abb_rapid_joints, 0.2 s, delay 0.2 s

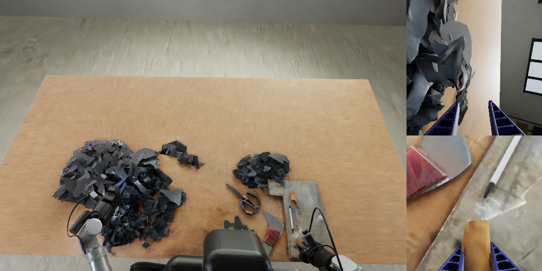R joints 35 -88 20 -107 32 -7 -3, 185 -429 42, 46 26 -85, 50 -87 0, 28. L joints 7 30 36 -92 87 52 59, 416 466 185, 90 -16 -41, 40 -7 91, 33. Camera 64 44 1333, 49 3 -87, 5 -100 0
T_ROB_R: MoveAbsJ [35.1,-88.2,20.0,-106.7,32.4,-7.2,-3.3], vmax, fine, tool0;
T_ROB_R: g_MoveTo 28.4;
T_ROB_L: MoveAbsJ [6.6,30.3,35.9,-92.4,86.8,51.8,59.3], vmax, fine, tool0;
T_ROB_L: g_MoveTo 33.4;

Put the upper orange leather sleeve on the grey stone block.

T_ROB_R: MoveAbsJ [31.2,-86.6,23.9,-104.7,33.4,-7.3,-3.2], vmax, fine, tool0;
T_ROB_R: g_MoveTo 23.9;
T_ROB_L: g_MoveTo 33.9;
